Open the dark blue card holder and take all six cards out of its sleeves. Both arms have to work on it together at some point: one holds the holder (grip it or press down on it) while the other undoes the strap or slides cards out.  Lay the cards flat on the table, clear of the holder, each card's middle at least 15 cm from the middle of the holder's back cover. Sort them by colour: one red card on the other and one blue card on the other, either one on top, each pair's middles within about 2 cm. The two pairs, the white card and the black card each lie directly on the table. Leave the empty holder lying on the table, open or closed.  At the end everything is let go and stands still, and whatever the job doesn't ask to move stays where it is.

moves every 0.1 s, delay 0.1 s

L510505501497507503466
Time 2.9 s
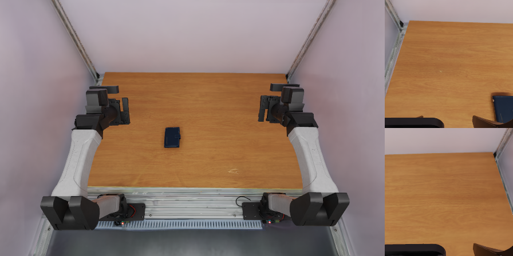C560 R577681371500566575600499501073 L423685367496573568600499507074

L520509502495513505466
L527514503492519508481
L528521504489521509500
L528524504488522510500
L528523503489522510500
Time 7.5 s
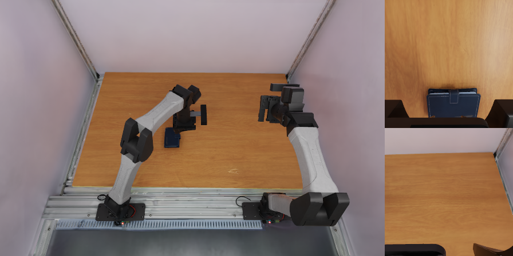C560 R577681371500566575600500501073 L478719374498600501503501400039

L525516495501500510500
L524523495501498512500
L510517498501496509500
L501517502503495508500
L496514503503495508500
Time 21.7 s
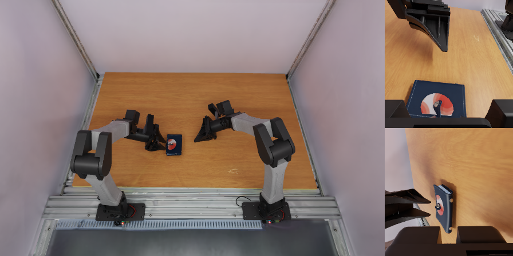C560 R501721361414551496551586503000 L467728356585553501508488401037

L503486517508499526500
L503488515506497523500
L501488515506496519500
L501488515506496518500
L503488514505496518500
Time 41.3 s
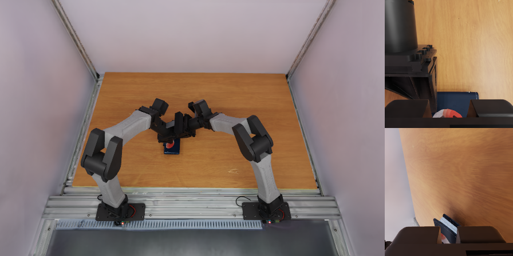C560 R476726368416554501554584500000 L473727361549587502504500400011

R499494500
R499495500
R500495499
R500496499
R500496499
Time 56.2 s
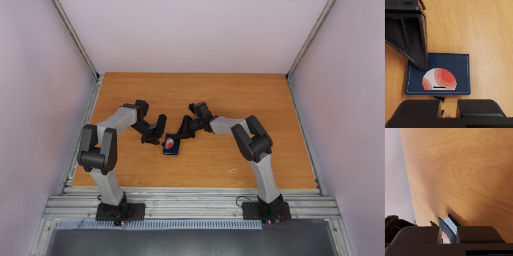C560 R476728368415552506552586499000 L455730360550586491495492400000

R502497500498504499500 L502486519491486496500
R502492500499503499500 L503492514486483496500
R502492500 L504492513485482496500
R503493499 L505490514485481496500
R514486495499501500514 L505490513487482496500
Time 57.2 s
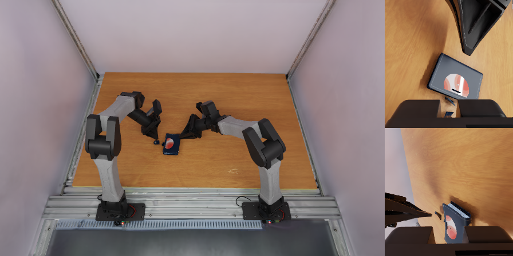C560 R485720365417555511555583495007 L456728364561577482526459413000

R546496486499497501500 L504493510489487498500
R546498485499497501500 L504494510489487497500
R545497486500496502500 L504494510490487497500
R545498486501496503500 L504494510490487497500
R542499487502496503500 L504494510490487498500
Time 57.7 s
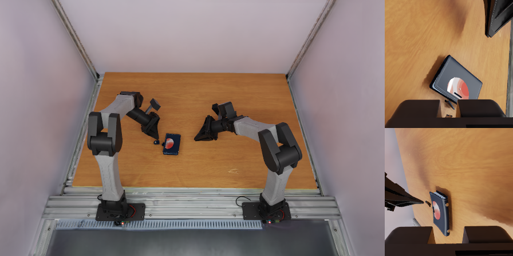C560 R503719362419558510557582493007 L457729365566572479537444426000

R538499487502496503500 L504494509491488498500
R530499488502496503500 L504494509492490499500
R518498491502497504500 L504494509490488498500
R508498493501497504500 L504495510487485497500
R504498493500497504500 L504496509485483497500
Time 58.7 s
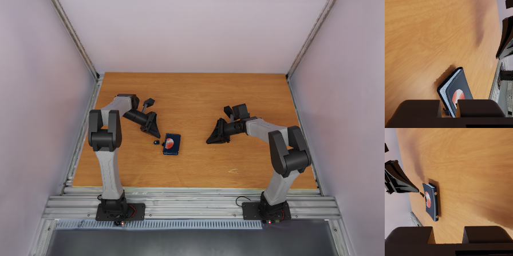C560 R516719358418556509556583496007 L460729366578560481552422466000

R501499498 L506501501478482496500
L506501500478482497500
L505501500484487498500
L505500500489492499500
L504500502494496499500
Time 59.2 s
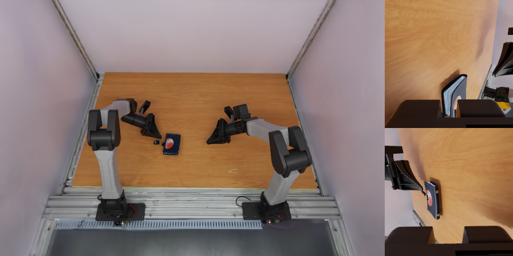C560 R516719358417555508555584495007 L461730366583554484553416494000

L504502502497498500500
L505505502
L506507501
L507508500
L507509499
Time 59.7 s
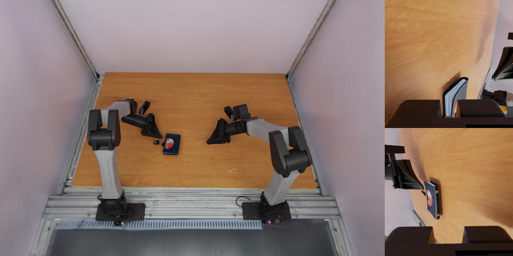C560 R516719358417555508555584495007 L462731367584553486553415497000

L507506499
L506503498
L506501499
L505501500
L505501500
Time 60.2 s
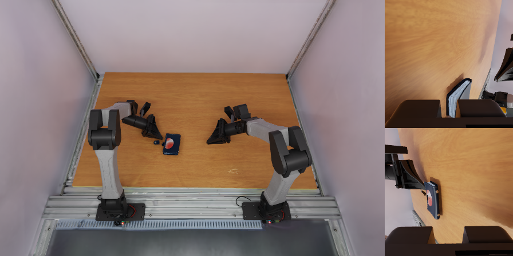C560 R516719358417555508555584495007 L462733366584553486553415499000

L505501500
L504500500
L502500500
hold
hold
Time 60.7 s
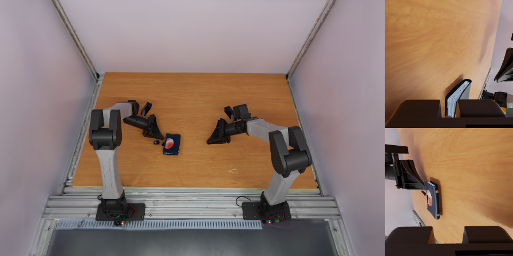C560 R516719358417555508555584495007 L464733366584553485553415499000

hold
L502502501
L505503500
L507502499
L507501496
L507500496
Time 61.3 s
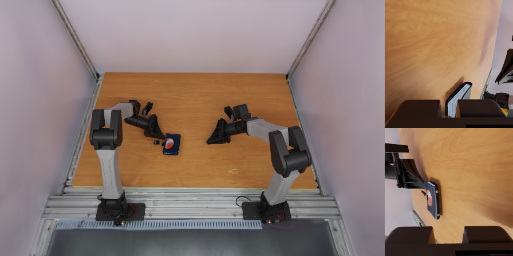C560 R516719358417555508555584495007 L465734367583553485553415498000

L506499497
L505495498
L503491498
L502489498
L502487499
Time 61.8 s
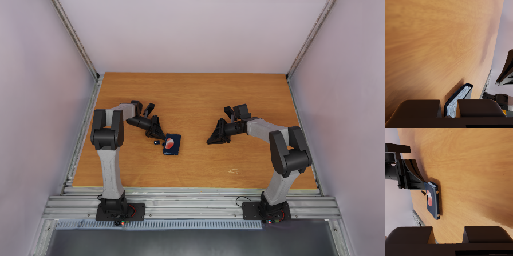C560 R516719358417555508555584495007 L467734366583553485554416500000

L506481498
L511476499
L523468498
L532461498503500499500
L540463497503499499500
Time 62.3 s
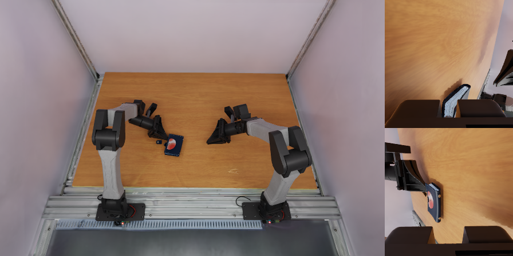C560 R516719358417555508555584495007 L471732365583553483554416500000

L543469496
L533476494498498500500
L532485493496497500500
L533491496498497501500
L529491496499497501500
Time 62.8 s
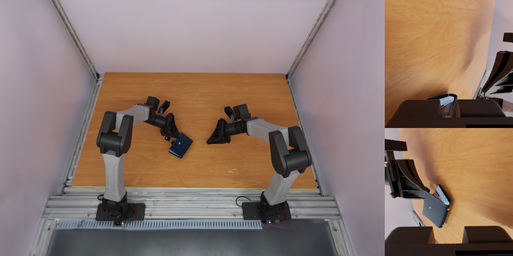C560 R516719358417555508555584495007 L488728365584552484552415497000

L528498495498497502500
L525506496498497502500
L521512497498497503500
L518518496497497503500
L509517497496497504500
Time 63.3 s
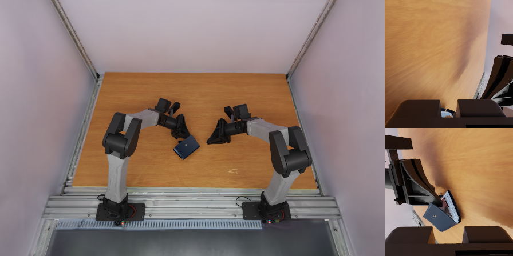C560 R516719358417555508555584495007 L500729364585550485550414495000

L501514497496497504500
L488495490497498505500
L478479482498498505500
L465480486500499504500
L458480500507499501500
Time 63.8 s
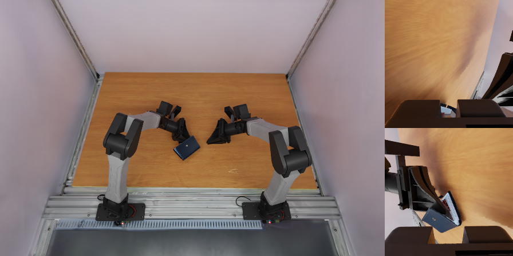C560 R516719358417555508555584495007 L499729358583552480554416505000

L452483513511499499500
L466485510511500498500
L469488508512502498500
L469489506511503498500
L468490506510503498500
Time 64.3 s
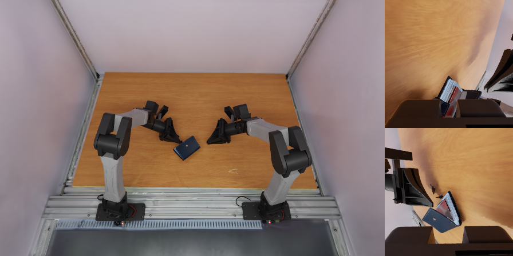C560 R516719358417555508555584495007 L484728358583553482555417509000

L469491513512502497500
L479491514512502497500
L484494513511503498500
L486498510509503498500
L486501510508502499500
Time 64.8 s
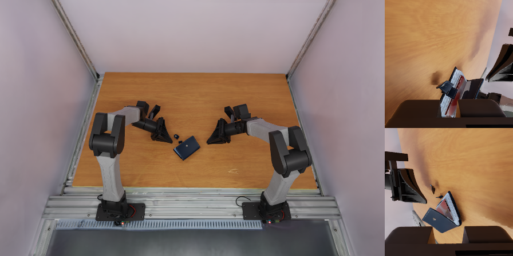C560 R516719358417555508555584495007 L475727359583553483554416505000

L486502509507501499500
L488500509506501499500
L488500509505501499500
L489500510505500499500
L489499510506500499500
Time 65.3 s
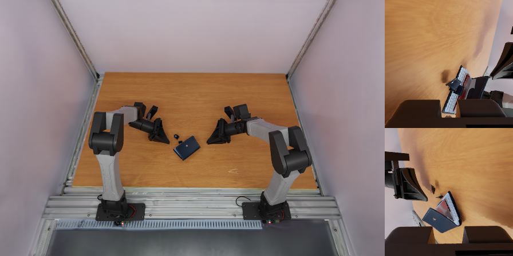C560 R516719358417555508555584495007 L471730359583552482554416503000

L492497509506500499500
L494496508505501499500
L495496507504501500500
L496496508505500500500
L496496508505500500500
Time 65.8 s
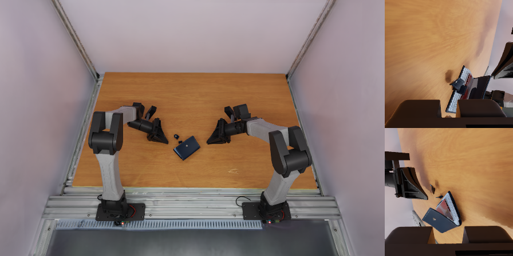C560 R516719358417555508555584495007 L470731359583552483553416502000

L496495507504500500500
L496495507504500500500
L497496506503500500500
L498498503
hold
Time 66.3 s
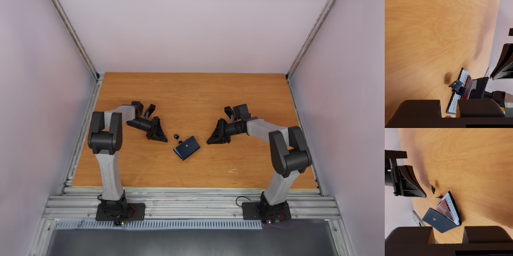C560 R516719358417555508555584495007 L469730361584553485553415499000

hold
hold
R500500496507495499540
R499499492513490498540
R499499489518486498540
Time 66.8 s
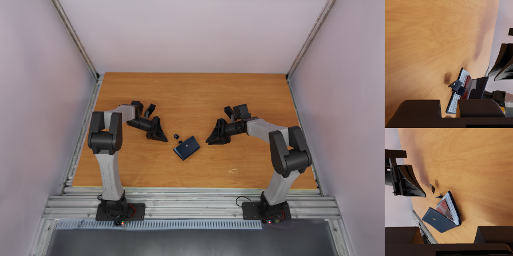C560 R516719358417555508555583498032 L469730362584553485553415499000

R498500487522484498532
R496503485523482497518
R496504484523481497500
R496505485523481496500
R497506486523481496500
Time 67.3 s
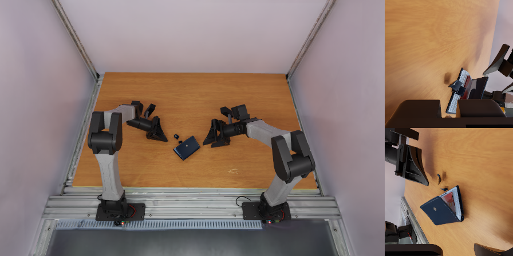C560 R516718353417555506555579528075 L469730362584553485553415499000

R497507486523482497500
R497507487523482497500
R497508487523482497500
R495508490524481497500
R495509491524481497500
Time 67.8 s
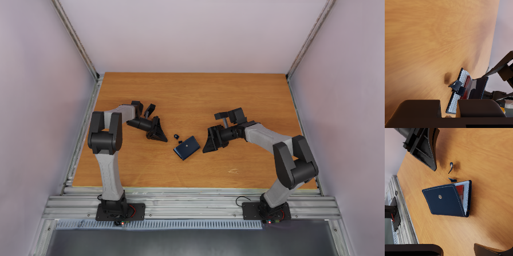C560 R515719348418557503548566558075 L469730362584553485553415499000

R495509492525481497500
R496510493525482497500
R495510494524482497500
R495512495524482497500 L498498499500499500500
R495512495524481497500 L496497499500497500500
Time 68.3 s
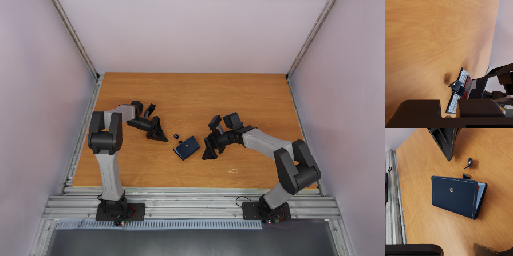C560 R513722344420560501534545582075 L469730362584553485553415499000

R496513495524481497500 L494495498500496500500
R495512497524481497500 L494494495500496500500
R495512498524482497500 L494492492499495500500
R495512499524482497500 L495492492499495500500
R495512499522483497500 L495492492498495500500
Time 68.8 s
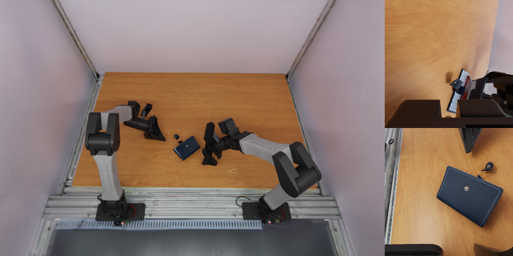C560 R512727342422562500516520597075 L466729362584553489553415500000

R495512499520485497500 L495493492498495500500
R495512500514489498500 L497495492498497500500
R496513499509493499500 L499496493
R493512504505496499500 L500497493
R490514506502497498500 L500498493
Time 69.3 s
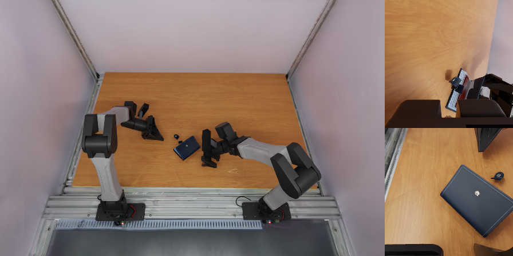C560 R510730342422563502503500600075 L465727362585553492553415502000

R488514511500497498500 L500498493
R485509518 L501498493
R481503524502498500500 L501498494
R482503525 L500498497
R481503525
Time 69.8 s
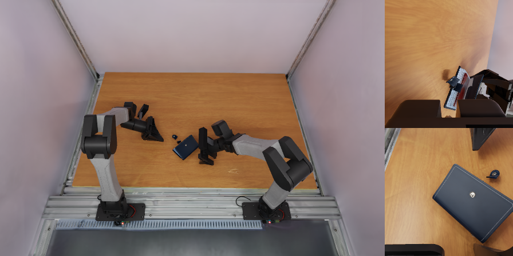C560 R507733347423564501502500600074 L465727361585553492553415503000

R480503525
R479504523
R478503522
R476504520
R474504517
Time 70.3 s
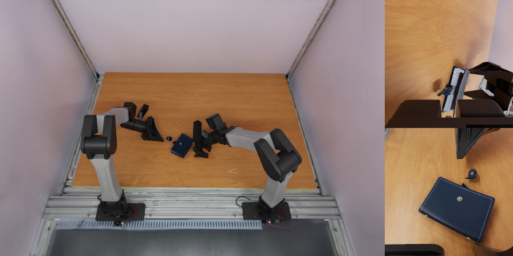C560 R501733355423564502502500600074 L465727360585553492553415504000

R478504511
R480504508
R481505506
R481505506
R482505505
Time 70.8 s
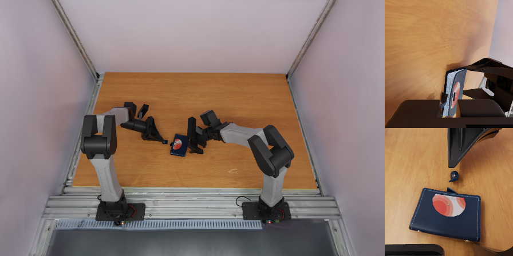C560 R495733360423564502501498600074 L465727360585553492553415504000

R485505504
R485505502
R484505501
R482506501
R483506500
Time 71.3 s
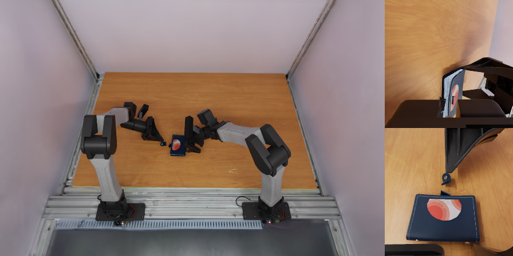C560 R492732361423564502501498600074 L465727360585553492553415504000

R486506500
R489505501
R490505501
R490505501
R490505501
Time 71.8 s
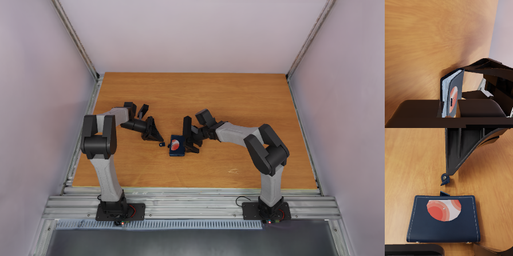C560 R491733361423564502501499600074 L465727360585553492553415504000

R492505500
R496504499
R498504499
R499504499
R500504499
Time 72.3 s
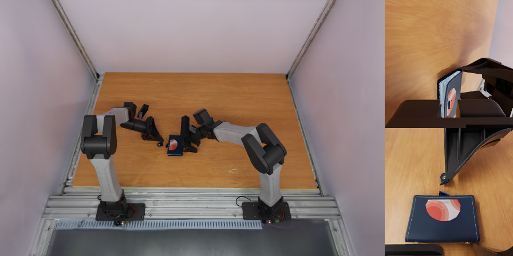C560 R489733361423564501500499600074 L465727360585553492553415504000

R500504498
R501504498
R501504498 L505509504500502500500
R501504498 L509518508500504500500
R501504498 L512523508500504500500
R501504498 L515526508
R501504498 L516520504
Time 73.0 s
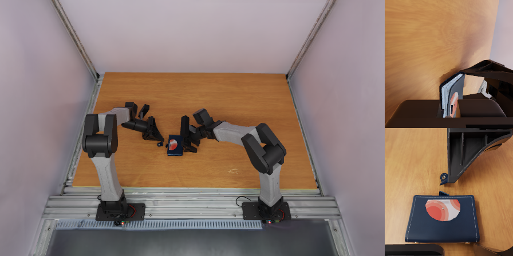C560 R489733361423564501500499600074 L466729362584553492553415502000

R501504498 L515514501
R501504498 L513513499496500500500
R501503498 L513513498495500500500
R501504498 L511513495494500500500
R501504498 L508512494494500500500
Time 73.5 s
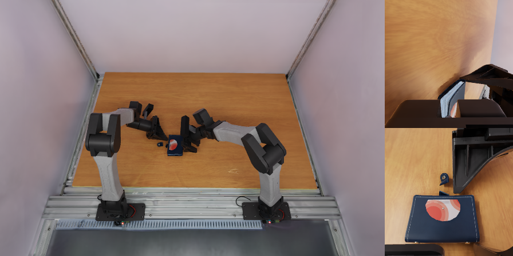C560 R489733361423564501500499600074 L470731364585553493553415498000

R501504498 L507507495495500500500
R501504498 L507503495495501500500
R501504498 L510499495495501500500
R501504498 L512494495496501500500
R501503498 L516488496497501500500
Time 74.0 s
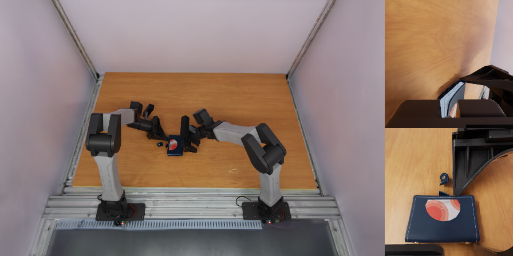C560 R489733361423564501500499600074 L470731364584553493553415501000

R501503498 L520482496498502500500
R501504498 L525479496498502499500
R501504498 L530477496498503498500
R515500498 L534480495498503497500
R530496497 L538482495498504496500
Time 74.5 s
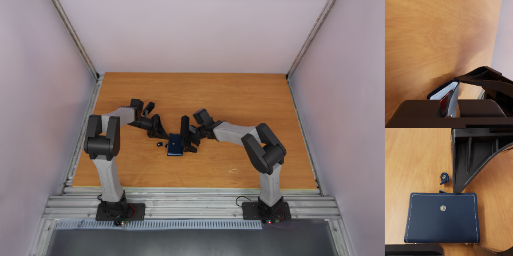C560 R489733361423564501500499600074 L472726364582557494557418503000

R539494496 L540483494498505494500
R545489493499499500460 L539486493497505495500
R548483493500499501460 L534489495497503495500
R550478494501499501460 L529491499498501496500
R537477496503498503471 L520492501498500497500
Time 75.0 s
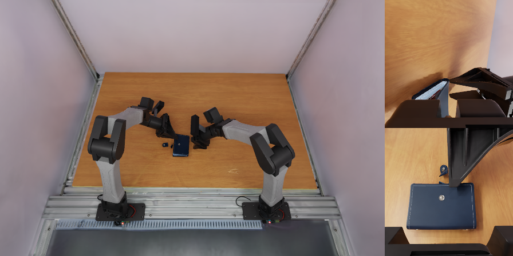C560 R502732360425567499502503600027 L483723362583555491555417501000

R521477499500502505493 L524496499497500498500
R512479498494506506500 L530499499
R510482495487510505500 L539503497
R510481497484514505500 L542509495496500500500
R509479501484516506500 L539519494494499501500
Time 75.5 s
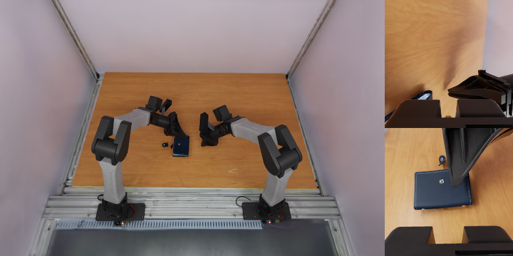C560 R510730359425566497508513599007 L494721363585552492552415497000

R507478503483516506500 L535529494492498503500
R507478504483517506500 L527541493490498504500
R506479504482517506500 L521549493490498504500
R506482502481517506500 L512540494491498504500
R507483502481516506500 L506530493492498504500
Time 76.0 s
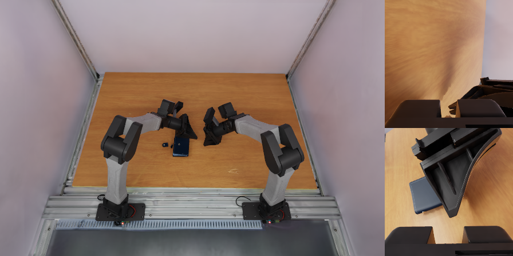C560 R513727359423563498527536589007 L506726363586551493551414496000

R506485502482515505500 L494509491494499503500
R506485502483514505500 L486495488495500502500
R505485502486512504500 L482487486497500502500
R505485503487512504500 L473483496
R505486503488511504500 L465486502504501498500
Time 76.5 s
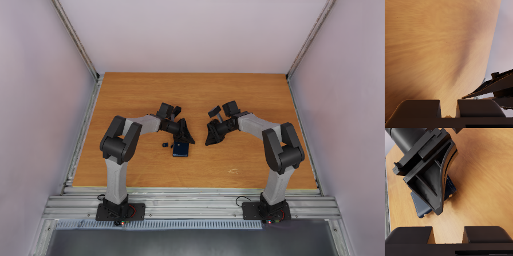C560 R515726359421561498541554573007 L501727359583555489555417506000

R506486503487512504500 L459495502503503498500
R505487503491509504500 L473501499503504498500
R505487503491509504500 L476503499505505497500
R505487503490509504500 L472504499505505496500
R506487503489509504500 L468505499504504496500
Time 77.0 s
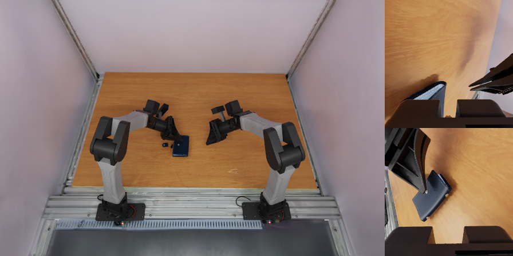C560 R516725359420560499548564560007 L487725359583555490556418508000

R505488503491508504500 L473505503506503496500
R505487503492508504500 L480509501505504497500
R505487503492509504500 L486511499504505497500
R505487503492509504500 L488513500503504497500
R505488502493508503500 L489515502502503498500
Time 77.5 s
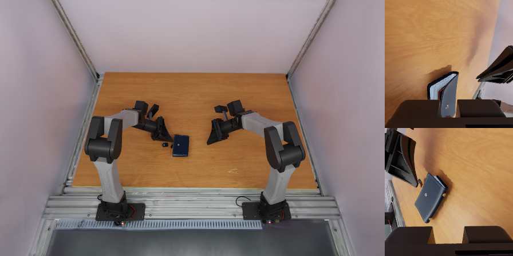C560 R517724359419559499552572546007 L476726359583555491555417504000

R505489502494506503500 L491516501500503498500
R506488501490509504500 L496514501500503498500
R508487501486512504500 L500510502500502498500
R509487499482515504500 L502508503500502498500
R508487497480516504500 L502507503
